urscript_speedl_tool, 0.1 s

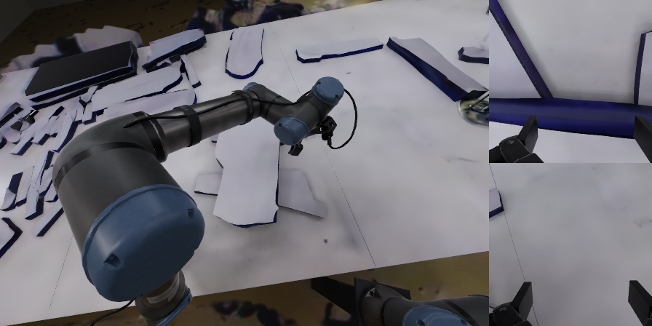R 505 323 191, 11 87 48, 98 0 -22, 88. L 131 613 417, -15 97 17, -13 15 -98, 88. Camera 747, -9 87 48, 99 10 0

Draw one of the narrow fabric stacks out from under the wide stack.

speedl(in_tool([0.056, -0.042, 0.029, 0.07, -0.10, -0.06]), a=5) # right
rq_move(0) # right
speedl(in_tool([0.000, 0.000, 0.000, 0.00, 0.00, 0.00]), a=5) # left
rq_move(0) # left
